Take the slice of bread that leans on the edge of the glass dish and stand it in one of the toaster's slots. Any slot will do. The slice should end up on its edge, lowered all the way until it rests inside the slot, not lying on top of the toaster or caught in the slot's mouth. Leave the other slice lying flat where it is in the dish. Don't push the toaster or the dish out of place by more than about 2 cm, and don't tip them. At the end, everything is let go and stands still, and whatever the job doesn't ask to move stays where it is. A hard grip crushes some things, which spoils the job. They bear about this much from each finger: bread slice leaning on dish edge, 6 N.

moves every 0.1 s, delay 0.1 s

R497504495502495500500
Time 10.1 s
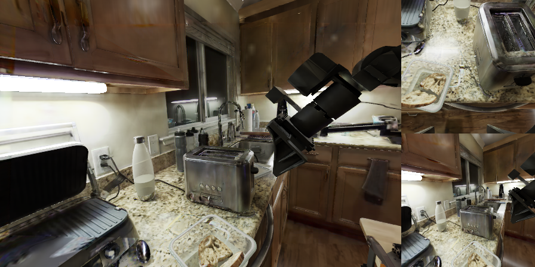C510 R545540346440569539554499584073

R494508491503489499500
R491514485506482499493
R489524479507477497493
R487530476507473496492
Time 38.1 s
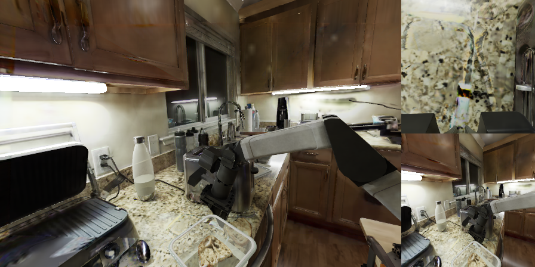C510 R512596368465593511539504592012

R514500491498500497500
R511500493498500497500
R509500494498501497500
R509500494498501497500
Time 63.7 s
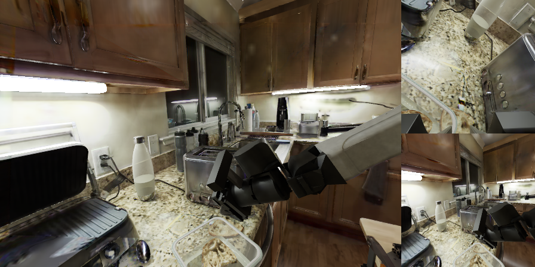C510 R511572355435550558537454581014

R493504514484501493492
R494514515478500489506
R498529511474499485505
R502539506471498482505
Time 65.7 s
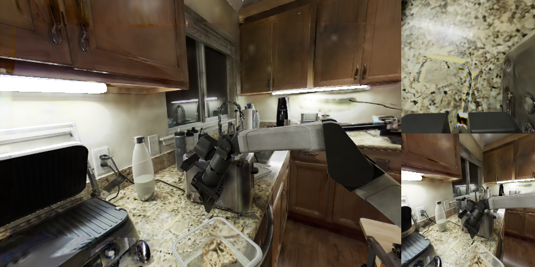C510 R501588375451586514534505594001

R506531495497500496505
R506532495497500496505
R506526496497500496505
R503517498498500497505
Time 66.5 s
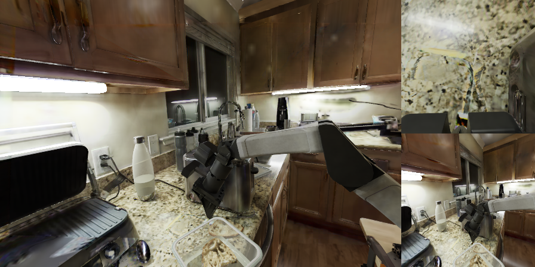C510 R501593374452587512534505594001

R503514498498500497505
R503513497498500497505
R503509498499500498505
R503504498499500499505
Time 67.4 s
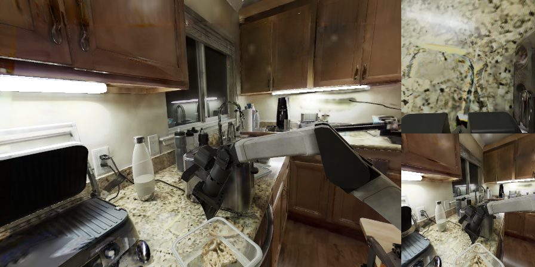C510 R502596374454588511534506594001

R501500499500500499505
R501500499500500499505
R501500499500500499505
R504501497500500499505
R508501495500500499505
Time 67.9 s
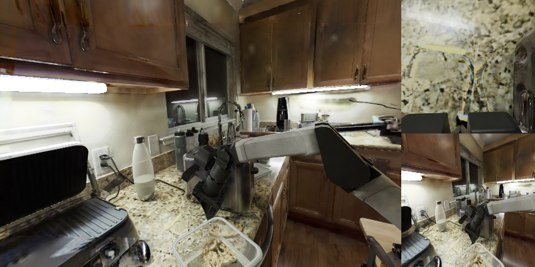C510 R502596374454588511534506594001

R512500493500500499505
R516500490499500498505
R521500487498500497505
R526501484497500495505
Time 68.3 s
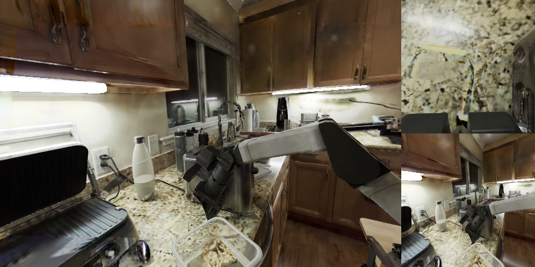C510 R502596373450586514534505594001

R528501482496500494505
R527501483496500494505
R524501485496501494505
R524500486496501494505
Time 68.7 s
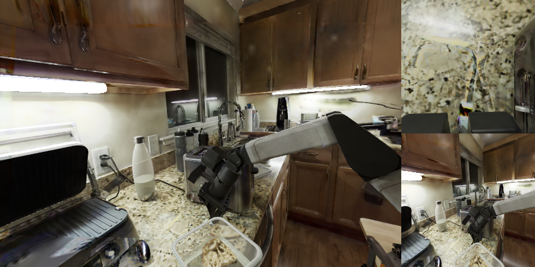C510 R506596371450585514534505594001

R523500487496501494505
R524500486496501494500
R524500487496501493500
R524500487496501493500
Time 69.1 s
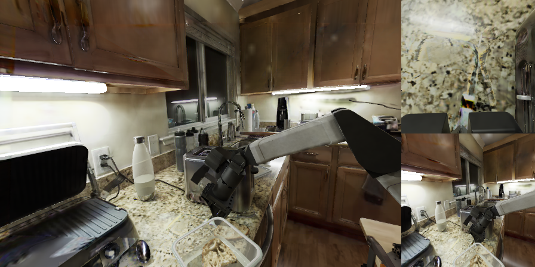C510 R508596369449585514534505594001

R521500489496501493500
R520500489496501493500
R519500490496501493500
R519500491496501493500
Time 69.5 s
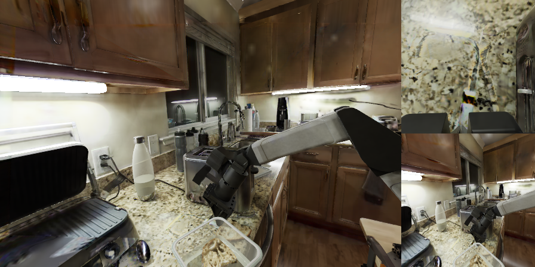C510 R509596369449585514534505594001

R518500491496501493500
R518500491496500493500
R518500491496500493500
R516500492496500494500
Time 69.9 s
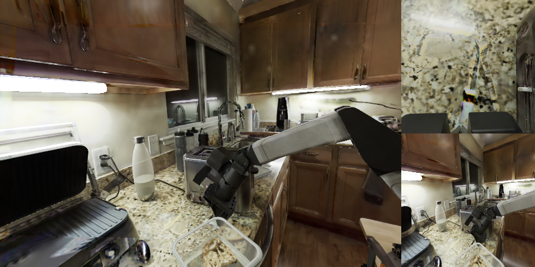C510 R511596368451586513534505594001

R513500494497500495500
R508500496498500497500
R504500498
hold
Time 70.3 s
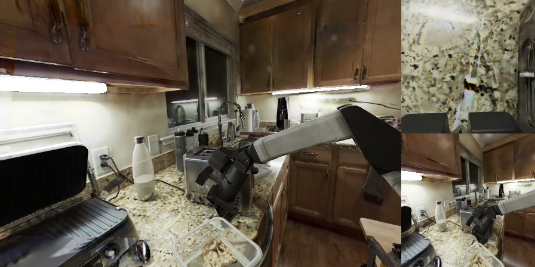C510 R514596366455588511535507594001

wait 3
R501500499
R504499497
R504499497
R503499498
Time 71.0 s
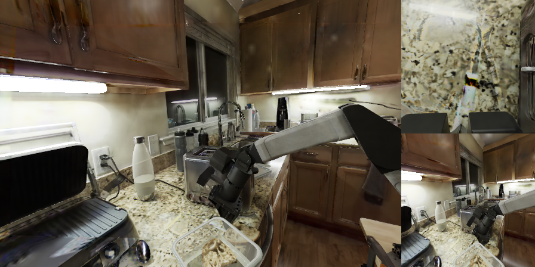C510 R516596365456589510535507594001

R502499499
R501499500
R501499500
R501499500
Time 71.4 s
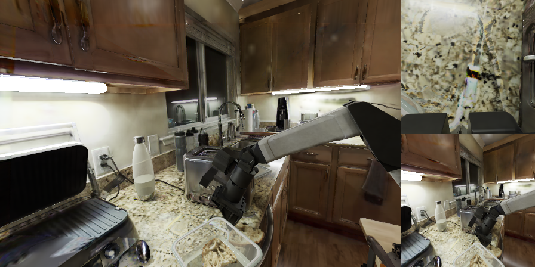C510 R518596363456589509535507593001

hold
R497499502502500502500
R494499504502500503500
R494499504502500503500
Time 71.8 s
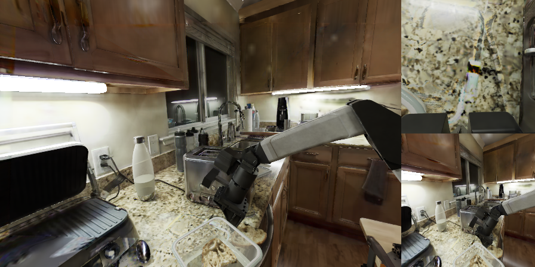C510 R519596363456590509535507593001

R494499504502500503500
R494499504502500503500
R494499504502500502500
R494499504502500502500
R494499504
R494499504
R494499503
R494499503
R494499503
R490497506
R487496508
R484485508
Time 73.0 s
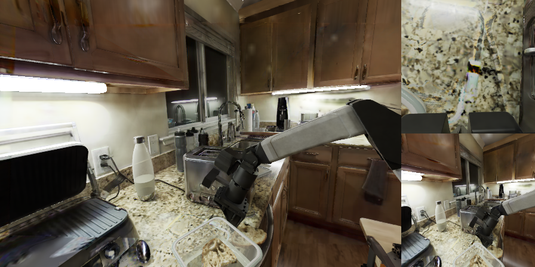C510 R519596363456589510535507593001

R483475507
R489470500503495505500
R498473492504491506500
R507477486506485508500
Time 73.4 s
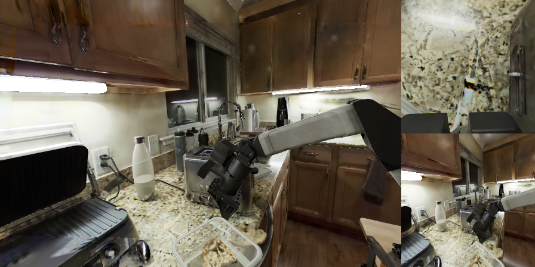C510 R515591366452587512533505594001

R507470485509481512500
R502463488512478517500
R498461492514477520500
R499466495516477521505
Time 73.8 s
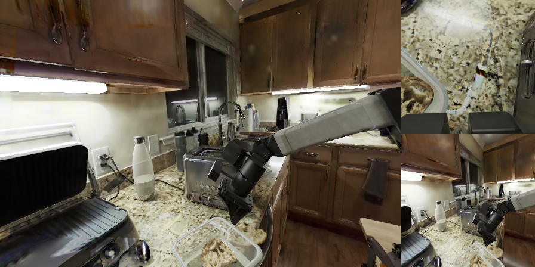C510 R520587360444582509517501599001

R501471496516478520505
R503474497517478520506
R502474497518478520506
R502473497520478520507
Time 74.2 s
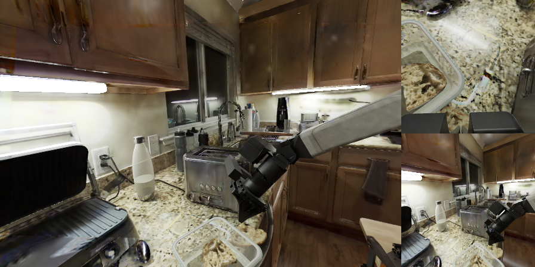C510 R526585357432573507499490599004

R502473496521478520505
R502474496522479519506
R503476496522479519500
R503478496523480518506
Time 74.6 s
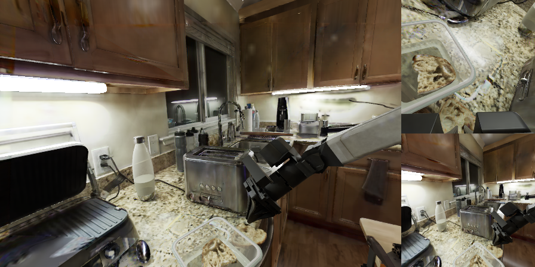C510 R530583355422562505485473595010

R504479496524480518500
R504480496525481518506
R504480496526481518500
R504481496526482517506
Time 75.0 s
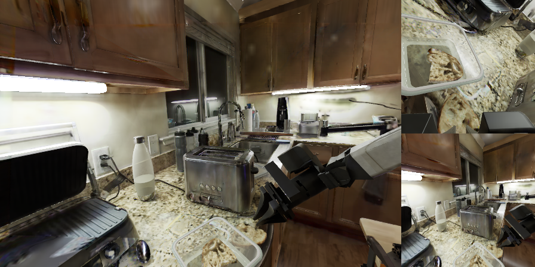C510 R535583353414551503475454585016

R503482496527482517500
R503483496527482516506
R504485496528482516500
R504486496529482516506
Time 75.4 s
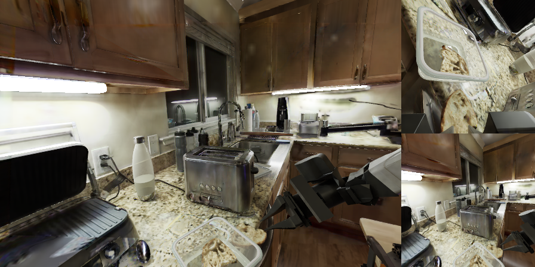C510 R539585352409542500470435570022

R505488495529482516500
R504490495530482515500
R503494495530482514500
R503501494529482513500
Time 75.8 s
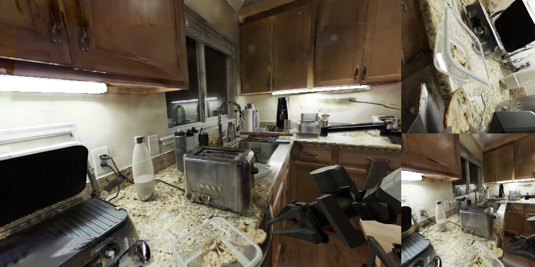C510 R544587351405532496470418548025

R503504493528482513500
R500498495522486511500
R497495496521486511500
R496493498520487511500
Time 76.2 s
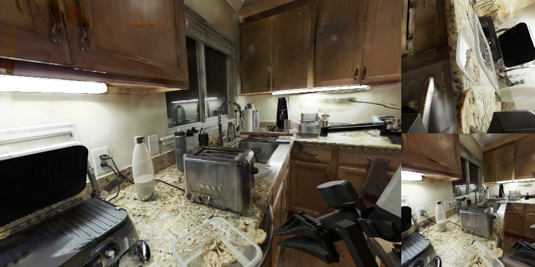C510 R546592349404527490471409530025

R498499498518488510500
R499500496515490508500
R498496496512491507500
R497495497511492507500
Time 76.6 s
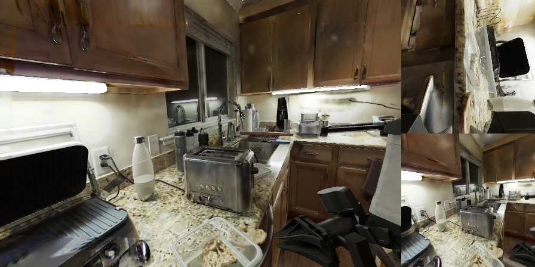C510 R546594349404524486474405517025

R497498498510493507500
R498501498509493506500
R498501499509493506500
R498497500509494506500
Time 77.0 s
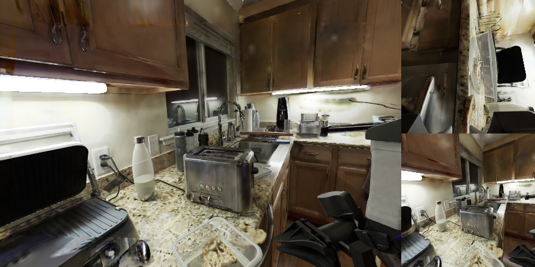C510 R546596348404522483476403510025

R497495500507495505500
R496493501506496504500
R496493501504496504500
R497494501503497503500
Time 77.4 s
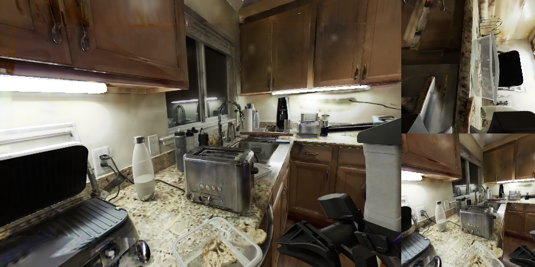C510 R546597348404521482478403506025

R497494502503497503500
R497495503502498502500
R497497503
R498499502
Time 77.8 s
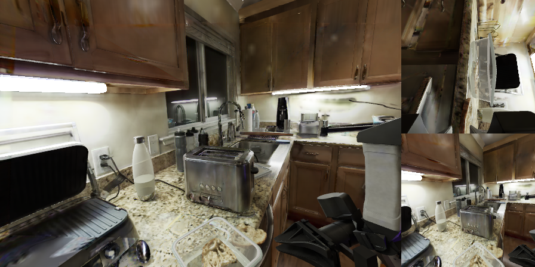C510 R546595348404519480480402503025

hold
hold
hold
R495504501498500501500
R490506502497499503500
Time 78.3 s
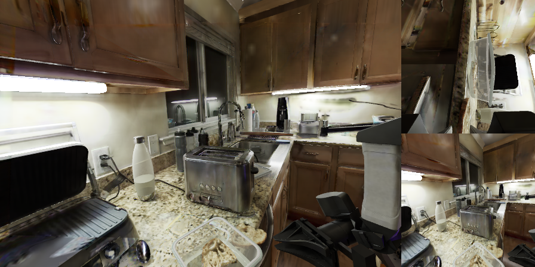C510 R545595348404518480481402503025

R483505503497499504500
R479497504499499504500
R478490504501499504500
R481490505502500503500
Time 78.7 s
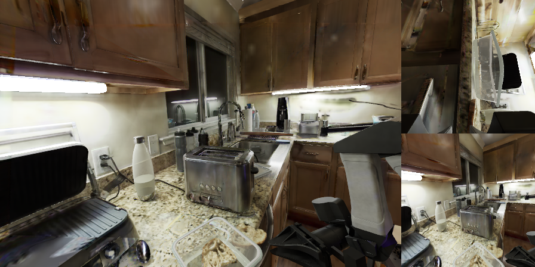C510 R541598349404515477483402505025

R485495505
R487499504
R488500503498503499500
R490501503498503499500
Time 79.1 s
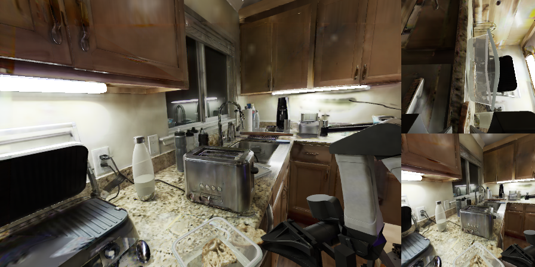C510 R537597351404514477485401504025

R491501503498503499500
R490501503
R491500502
R493500501
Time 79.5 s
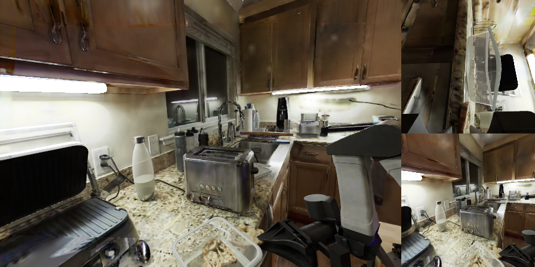C510 R535597351404514477485401504025

R496501501
R496501501
R496501501
R497500501
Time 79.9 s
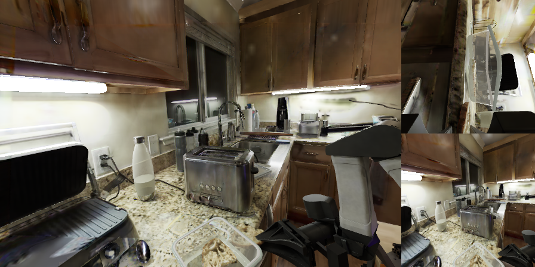C510 R534597351404514478484401505025

hold
hold
hold
hold
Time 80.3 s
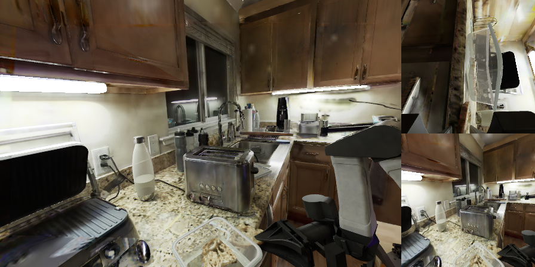C510 R534597352403514479484401506025

hold
R500497499501499500489
R499494499501499500489
R499491499501499500495
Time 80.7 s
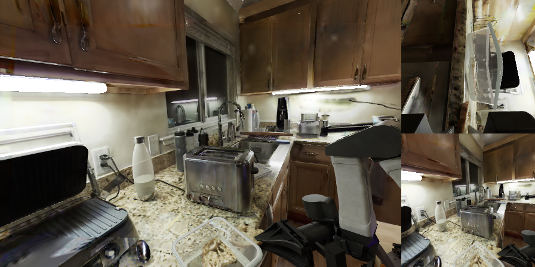C510 R534597352403514479484401505010

R500490499
R500491499
R500494499
R501498498
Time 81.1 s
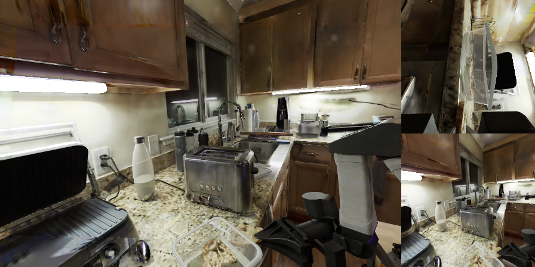C510 R533595352403514479485401504014

R501498498
R501498498
R501497498
R501498499
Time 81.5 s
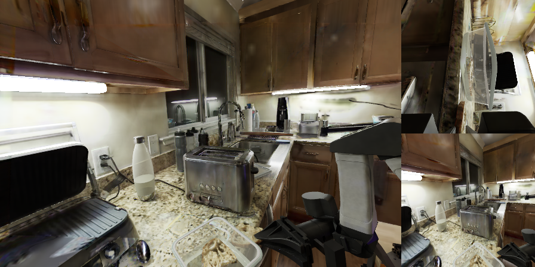C510 R533594352403514479485401505014

hold
R501502498
R501501498
hold
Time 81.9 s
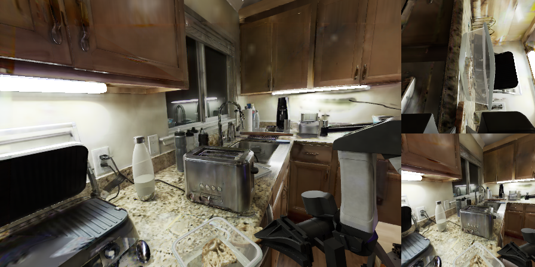C510 R534594352403515479484402506014

hold
hold
R500500499500500501493
R501500499500500501493
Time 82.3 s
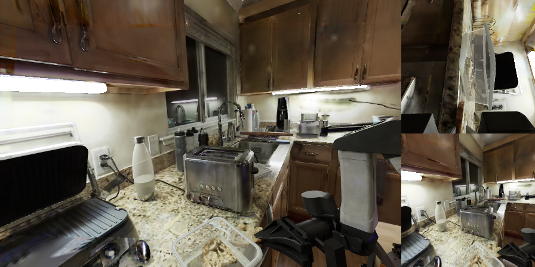C510 R534594352403515479484401506010

hold
hold
hold
hold
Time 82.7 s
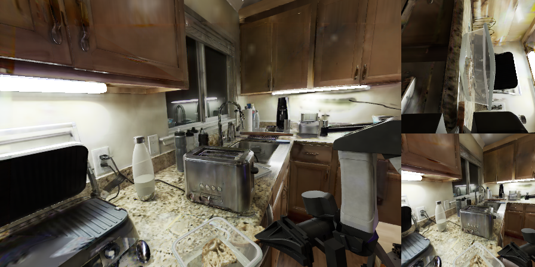C510 R534594352403514479484401505005

hold
hold
R500503499
R500503499
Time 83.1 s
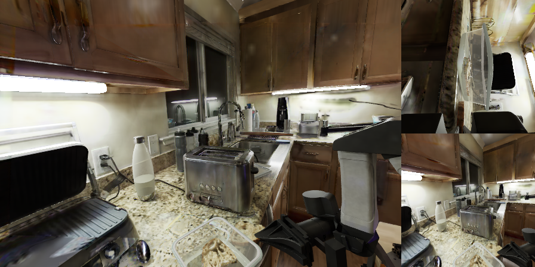C510 R534594352403514479485401504005

R500502499
hold
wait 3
R501494502497502499500
R501489504494505498500
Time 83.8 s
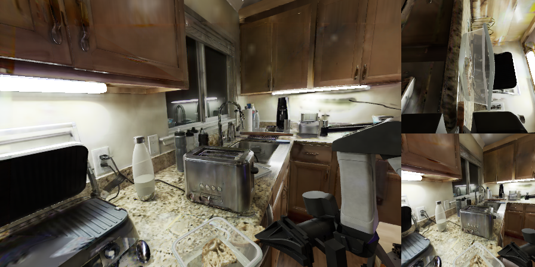C510 R534594352403514479485401505005

R501483506489508496500
R500478509487511495500
R499477512483513494500
R499483512478515492500
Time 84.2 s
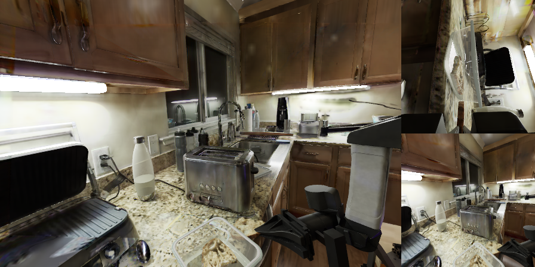C510 R533586353402512483485402514005

R499489512474517491500
R498491512473517491500
R497491514473518492500
R496489516473518492500
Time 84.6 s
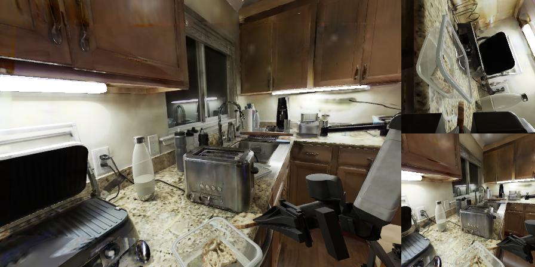C510 R532582353402515492483409537005

R495486517474518493500
R495485516474518494500
R495487515474518494500
R496489514474518494500
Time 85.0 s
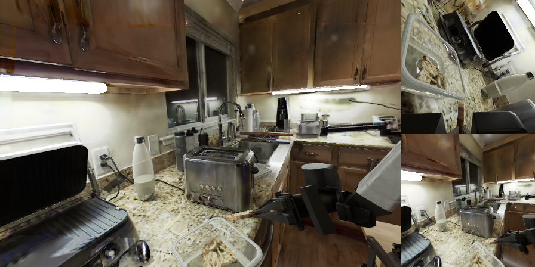C510 R530577356402518501486421559005

R496489513475518494500
R496487512475519494500
R496486511476519495500
R497486511476519495500
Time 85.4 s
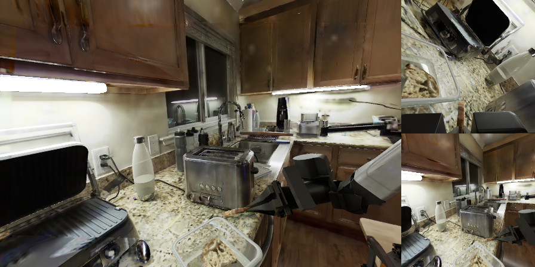C510 R527575358403524509492437577005

R498487511476519495500
R498487510476519495500
R498486509477519495500
R498486508477520495500
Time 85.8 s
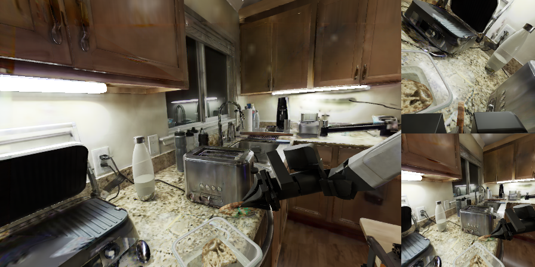C510 R524572360406530517502456590005

R498488507477520495500
R499490507477520495500
R500493507477521494500
R500497507477521493500
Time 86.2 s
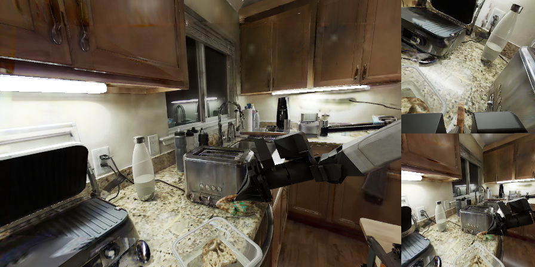C510 R522567362410535525517475595005

R500501506478521492500
R500504505478521492500
R503505503483517493500
R504504503485516493500
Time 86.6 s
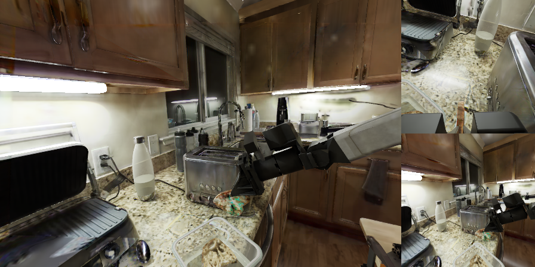C510 R519566363415543531531492595005

R505503503487515494500
R504501504490512495500
R505500503494508495500
R505500503497506496500
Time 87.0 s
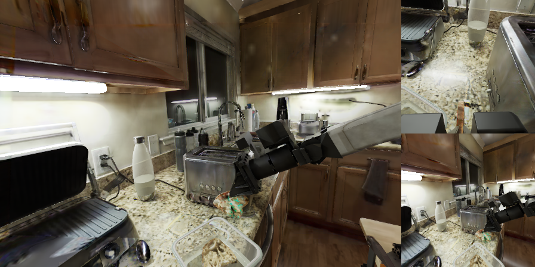C510 R519567363420548534540500592005

R505500503498504496500
R504499503499503497500
R503498502499503497500
R503497502500503498500
